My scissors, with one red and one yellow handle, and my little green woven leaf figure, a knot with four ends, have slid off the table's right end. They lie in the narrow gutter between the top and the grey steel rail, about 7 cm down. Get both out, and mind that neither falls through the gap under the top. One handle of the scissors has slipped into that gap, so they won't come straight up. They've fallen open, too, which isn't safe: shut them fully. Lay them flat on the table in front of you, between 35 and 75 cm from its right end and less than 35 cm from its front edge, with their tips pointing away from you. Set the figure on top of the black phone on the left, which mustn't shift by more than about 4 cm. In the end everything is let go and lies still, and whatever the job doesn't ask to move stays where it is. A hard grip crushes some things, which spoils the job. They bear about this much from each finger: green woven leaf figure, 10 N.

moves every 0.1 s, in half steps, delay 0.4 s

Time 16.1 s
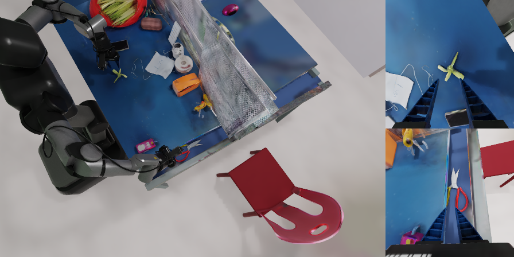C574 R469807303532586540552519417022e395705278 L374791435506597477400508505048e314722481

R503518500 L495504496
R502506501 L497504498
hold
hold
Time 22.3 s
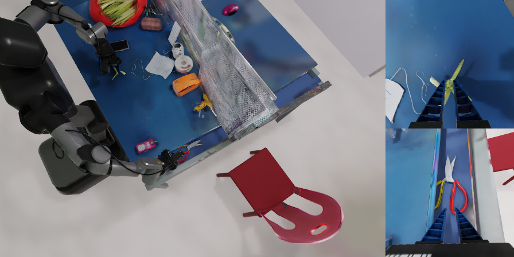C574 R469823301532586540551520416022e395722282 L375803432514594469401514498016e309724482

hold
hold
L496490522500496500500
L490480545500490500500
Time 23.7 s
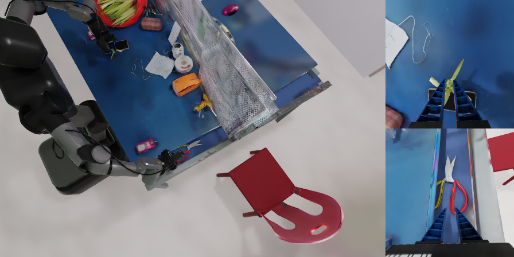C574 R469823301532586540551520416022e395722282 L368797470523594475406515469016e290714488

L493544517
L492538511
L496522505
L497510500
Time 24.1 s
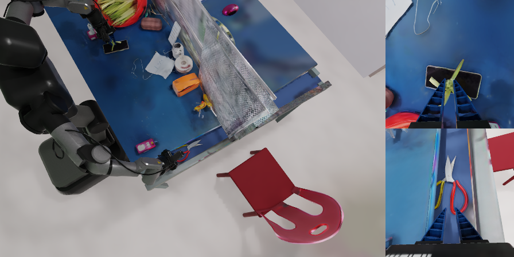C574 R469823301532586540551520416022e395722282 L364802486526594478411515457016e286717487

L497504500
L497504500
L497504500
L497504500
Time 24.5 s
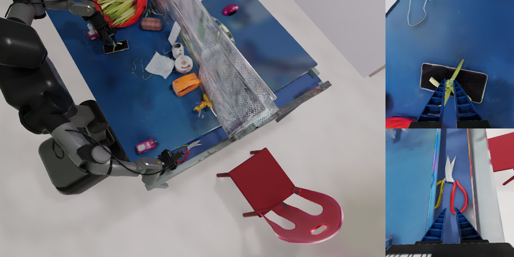C574 R469823301532586540551520416022e395722282 L364807488526594478411514456016e287720487

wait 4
L500500500500500500516
L500500500500500500516
L500500500500500500509
hold
hold
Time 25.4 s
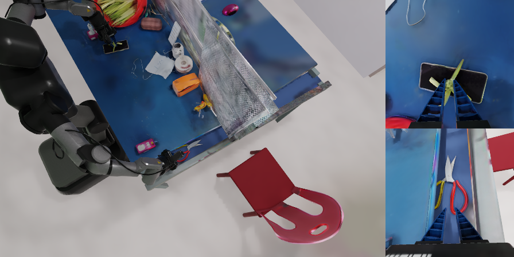C574 R469823301532586540551520416022e395722282 L363808488526594478411514456016e287720487

hold
L494476505
L487454511
L488422521
L488404523
L492390529
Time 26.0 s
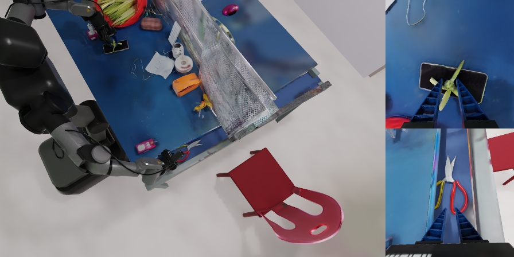C574 R469823301532586540551520416022e395722282 L363807488526594478411514456031e287719487

L492388529
L494400525
L495416524
L497440518
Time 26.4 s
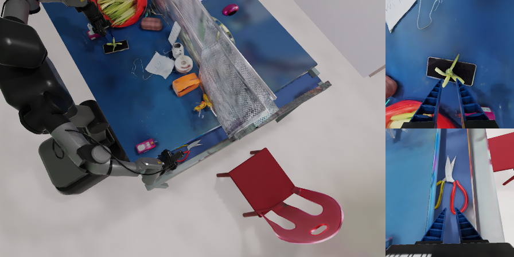C574 R469823301532586540551520416022e395722282 L359792492525594478411513456031e283711488

L501456513
L501476506
L502488501
L500494500
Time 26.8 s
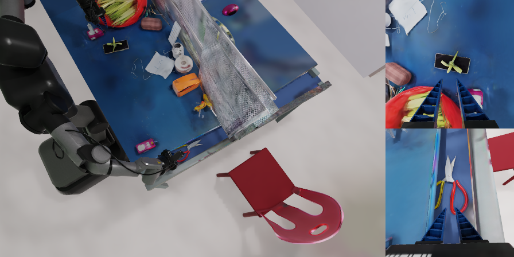C574 R469823301532586540551520416022e395722282 L357776496525594478411513456031e281703488

L500496500
L503496500
L503496500
hold
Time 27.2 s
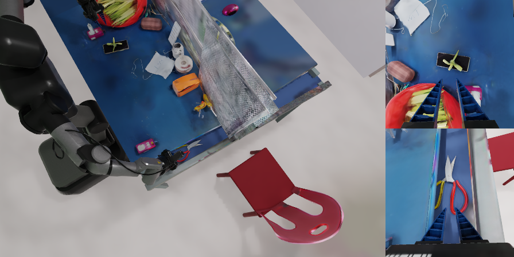C574 R469823301532586540551520416022e395722282 L357771498526594478411514456031e281701488

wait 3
R502502501500502500500
R505506504500504500500
R505508506
R506508505500504500500
R504506501
R504506501500504500500
R507506500
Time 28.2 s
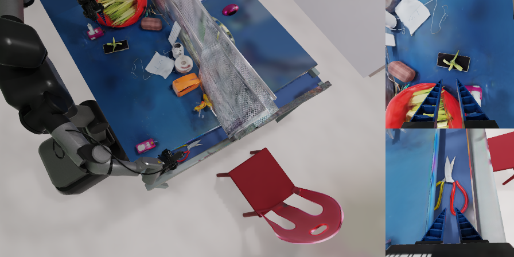C574 R470823302533586540550520416022e395723282 L357770498526594478411514456031e281701488

R508508503500504500500
R508508503
R504506501500504500500
R504506501
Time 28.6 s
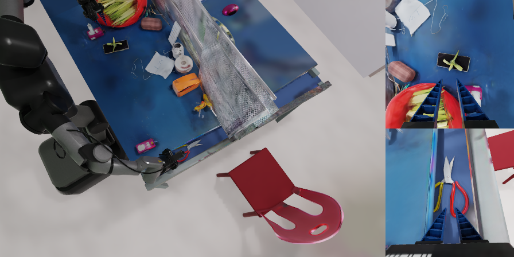C574 R471825302534586539548520415022e396724283 L357770498526594478411514456031e281701488

R502508504
R504508505
R505508504500502500500
R505508504
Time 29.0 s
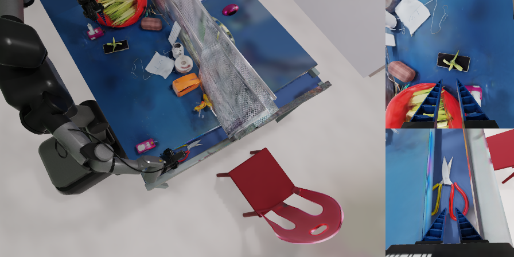C574 R472826303535585539546520414022e396726285 L357770498526594478411514456031e281701488

R505510504
R505508504
R503508502
R503506502
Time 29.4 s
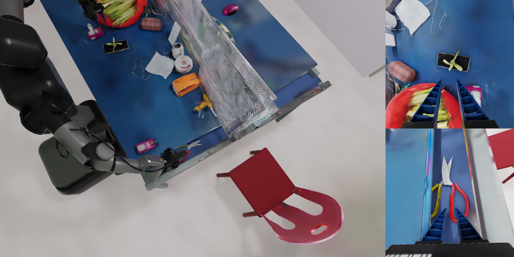C574 R473828304535585539546520413022e397727286 L357770498526594478411514456031e281701488

R503506502
R503506502
R502506501
R502506501
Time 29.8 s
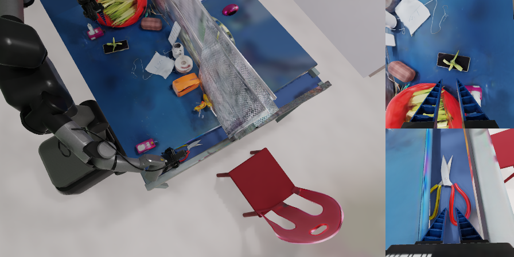C574 R474829304535585538545520413022e398729288 L357770498526594478411514456031e281701488

R502506501
R500500500
R500500500
hold
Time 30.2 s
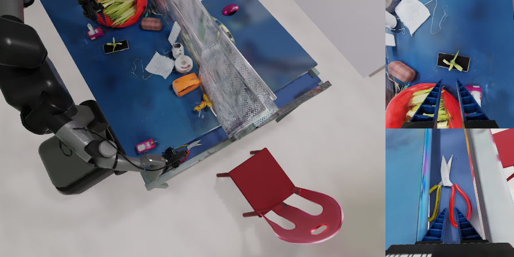C574 R474830305535585538545520413021e398731290 L357770498526594478411514456031e281701488

hold
hold
hold
R500502500500500500494
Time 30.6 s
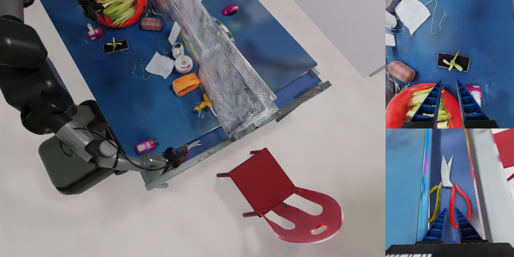C574 R475830305535585538545520413021e398731290 L357770498526594478411514456031e281701488

R500502500500500500494
hold
R500502503
R500502503500500500485
R500502500500500500485
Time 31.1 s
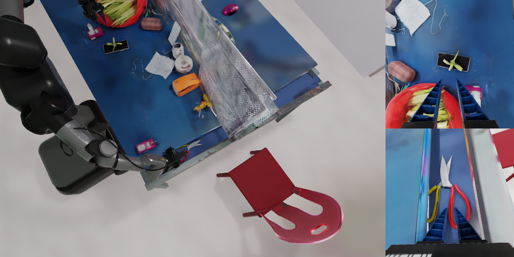C574 R475830305535585538545520413017e398731291 L357770498526594478411514456031e281701488

R500502500500500500490
R500502500500500500490
R500502500500500500490
R500490497492500494490
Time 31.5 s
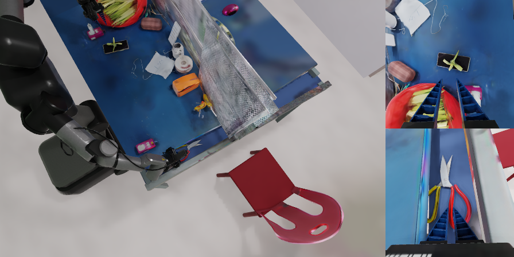C574 R475831305535585538545520413011e398732291 L357770498526594478411514456031e281701488

R500478497483500490490
R494470495478498489490
R496468495477498488490
R498466499475498487490
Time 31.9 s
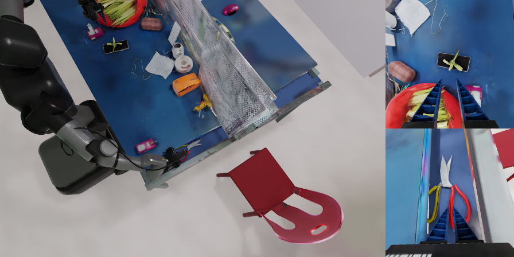C574 R475830305536585537545519413011e398730290 L357770498526594478411514456031e281701488

R502470504479496488490
R506472505487496491490
R508474503490498493490
R509476501489498492490
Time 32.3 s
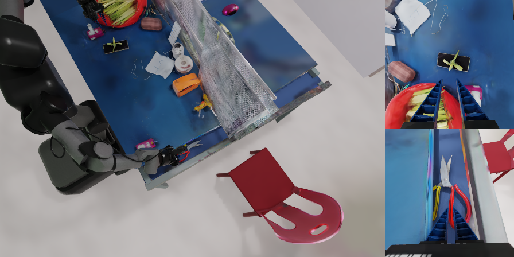C574 R475826304543587523545501411011e399717284 L357770498526594478411514456031e281701488

R509480504492498494490
R508488506
R505494504
R503496502
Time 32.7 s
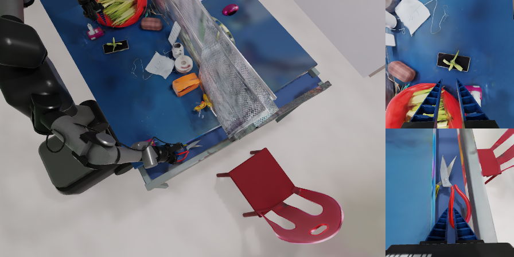C574 R474822303548587515546490412011e404706288 L357770498526594478411514456031e281701488

R503496502
R502496501
hold
hold
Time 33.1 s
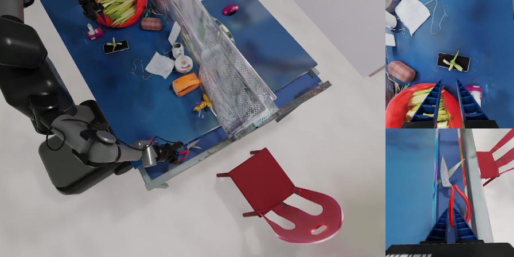C574 R475820304548586515547489412011e405704290 L357770498526594478411514456031e281701488

hold
hold
R511492481500500500490
R522484462
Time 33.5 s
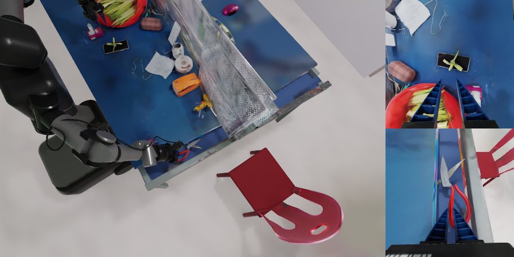C574 R475820304548586515547489412011e405704290 L357770498526594478411514456031e281701488

R530480438
R529482432
R530482431
R530484435
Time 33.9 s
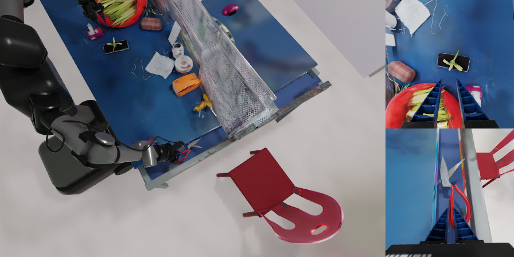C574 R477819303548586516548489413011e404705288 L357770498526594478411514456031e281701488

R528478441
R527472445502502501490
R516448467509502504490
R505430486514504508490
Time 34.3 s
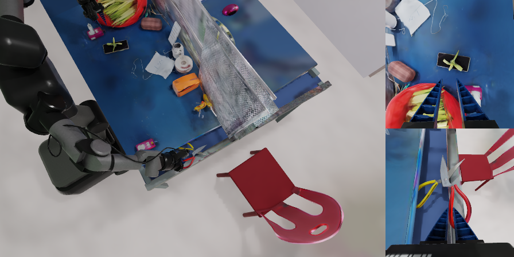C574 R484814291549586516548489413011e400710283 L357770498526594478411514456031e281701488

R489428515514500505490
R478436541514498501490
R448462576513492499490
R431478593512492497490
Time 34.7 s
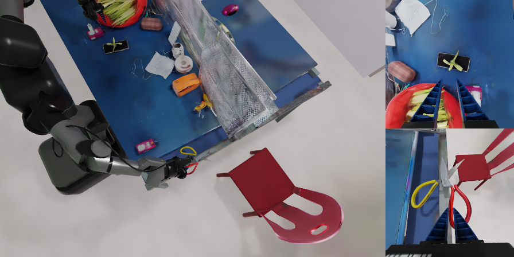C574 R487806283546587519547494412011e399711283 L357770498526594478411514456031e281701488

R418490604511492498490
R416490600510492500490
R415492601509492501490
R413496600508492503490
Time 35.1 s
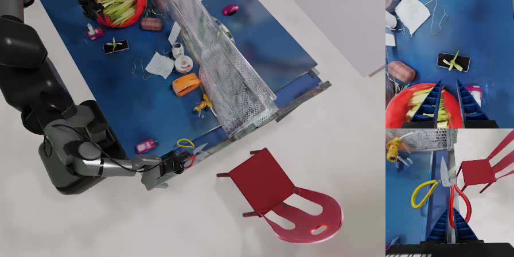C574 R483793294547583528549502413011e395698278 L357770498526594478411514456031e281701488

R409500602506492505490
R405502602506494505490
R400510598503492507490
R395518592500494510490
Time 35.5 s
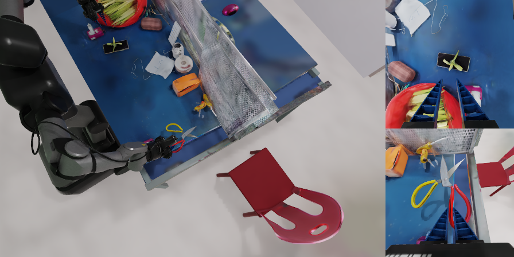C574 R467791315547580537554507416011e391686277 L357770498526594478411514456031e281701488

R385522595501494513490
R378522602501492513490
R382520600502492514490
R377522599501492513490e563508570
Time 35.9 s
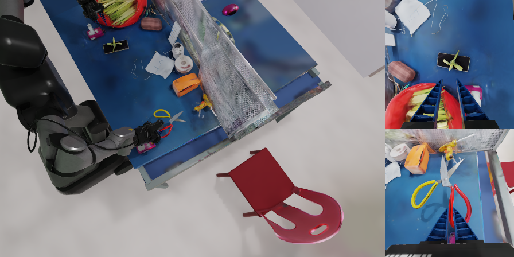C574 R452790333545579542557511419011e391680279 L357770498526594478411514456031e281701488

R364526604499488514490e576508597
R360530602501486516490e576518607
R378528580502484514490
R399524565500486510490
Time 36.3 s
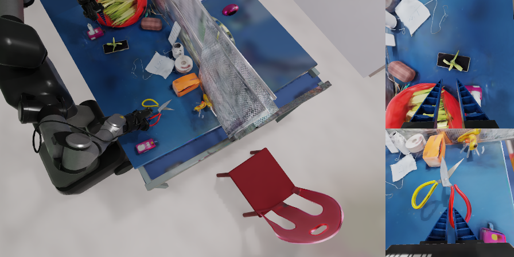C574 R432792353539581544559514421011e396683284 L357770498526594478411514456031e281701488

R404526562500486510490
R408530559500486510490
R435544539500492507490
R454554526499496504490
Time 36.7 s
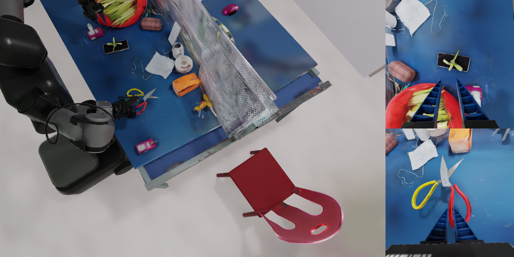C574 R409796372529583547564520426011e409686304 L357770498526594478411514456031e281701488

R477550511
R483538507
R494520501
R496508499
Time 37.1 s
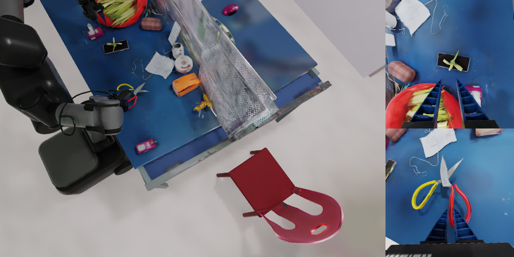C574 R395803383522584549568523431011e415695321 L357770498526594478411514456031e281701488

hold
hold
hold
hold
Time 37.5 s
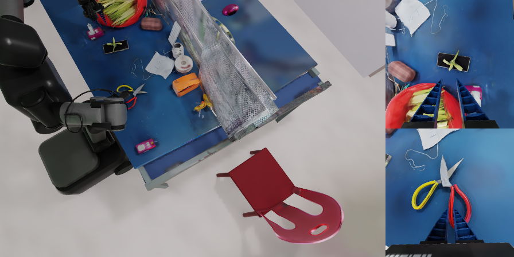C574 R392809384522584549568523431011e416702326 L357770498526594478411514456031e281701488

R500504500
R502508501
R500506500
R500506500
R500508500
R500506500499500502514
R499502502499500502511
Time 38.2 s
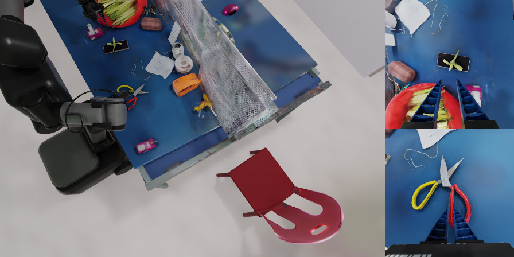C574 R392810384522584549568523431011e416703326 L357770498526594478411514456031e281701488

R500500503500500500508
Re500504490
Re500504490
R501502496
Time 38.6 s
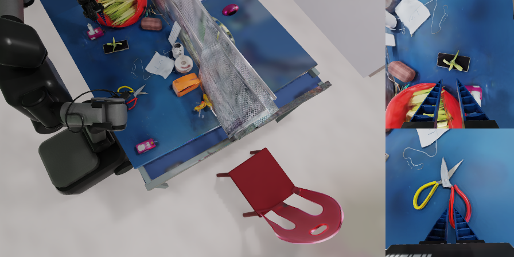C574 R392811384521585549568523431017e416704326 L357770498526594478411514456031e281701488

hold
hold
hold
hold
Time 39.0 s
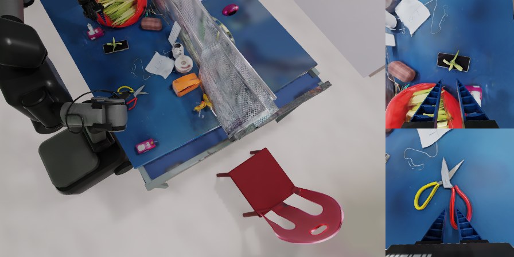C574 R392811384521585549568523431021e416704325 L357770498526594478411514456031e281701488

hold
R499484502499502502524
R500468503496504502524
R497472518488510503538
R495486528478516506526
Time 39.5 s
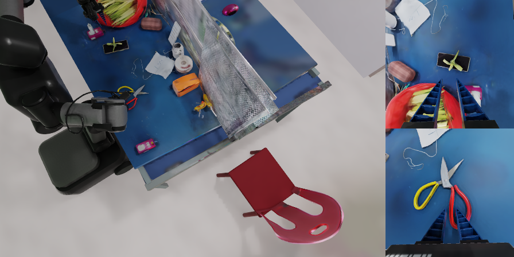C574 R392811384521585549568523431021e416704326 L357770498526594478411514456031e281701488

R493490544473518510538
R497490549469522509526
R499490549474518506521e477478580
R498492543480514503509e485502548
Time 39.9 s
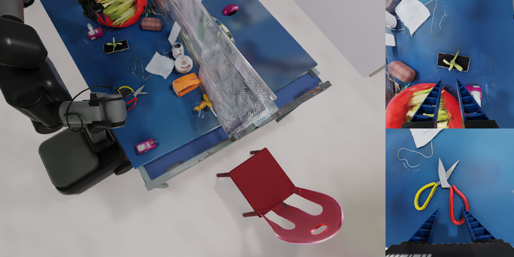C574 R392808384521589539562519424061e416699331 L357770498526594478411514456031e281701488

R497504525486512505500
R496508516492506504500
R498506506
R499502504e504516495
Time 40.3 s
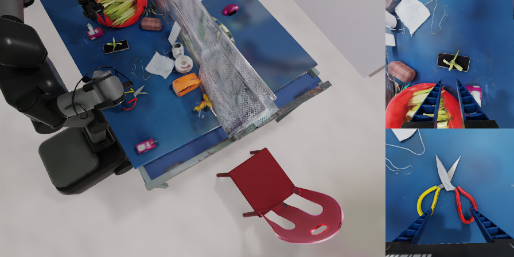C574 R391807391519597516549504413098e412692349 L357770498526594478411514456031e281701488

Re505516494
hold
hold
hold
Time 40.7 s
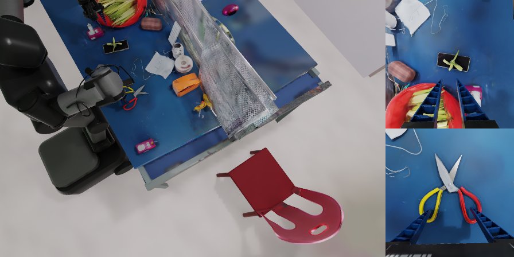C574 R390808393518598510545501411100e411693353 L357770498526594478411514456031e281701488

R499504502
R499508502
R497512500
R497510500e509536484
R497510500e510542480
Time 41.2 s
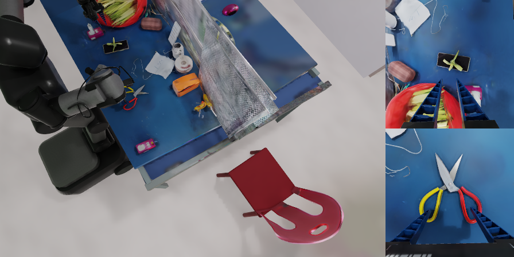C574 R390808394518598510545501411100e411695352 L357770498526594478411514456031e281701488

R496512499
R498512499
R500508500
R498508499e505528486
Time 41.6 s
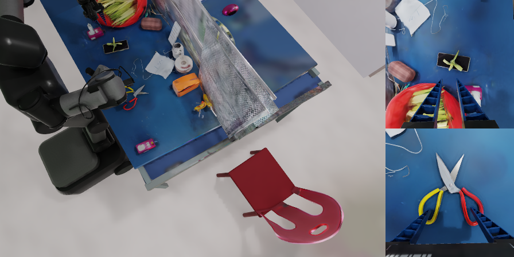C574 R390810394518598510545500411100e412698352 L357770498526594478411514456031e281701488

R497508498e506534482
R497508498
R497506500
R500500500
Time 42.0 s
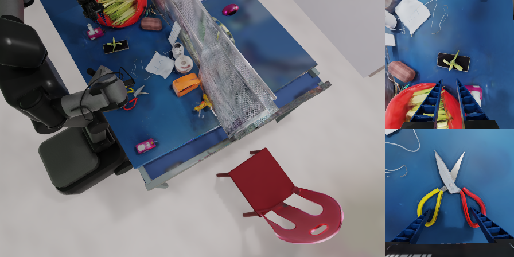C574 R390812394518598510545501411100e413702350 L357770498526594478411514456031e281701488

R500500500
hold
hold
R500500500500500500460
